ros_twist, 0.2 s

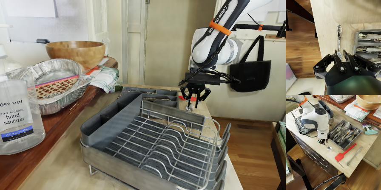R 450 -178 55, 0 0 -100, 98 22 0, 28. Camera 381 608 451, 35 -84 -43, -92 -40 3

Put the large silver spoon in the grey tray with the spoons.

twist: {linear: {x: 0.001, y: 0.000, z: -0.011}, angular: {x: 0.00, y: 0.00, z: 0.00}}
gripper: {position: 0.028}
